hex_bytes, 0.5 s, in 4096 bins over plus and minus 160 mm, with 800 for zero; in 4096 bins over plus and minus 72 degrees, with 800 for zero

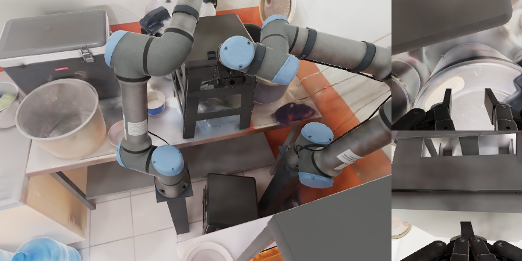R 95 574 723, 1 63 77, -100 7 -5, 0. L -56 582 1084, 1 100 6, -100 0 5, 40. Camera 1067, -1 82 57, 100 1 0

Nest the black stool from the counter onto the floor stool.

B4987591B82B87E621FFF77F4EF8257ED84B6D78B3
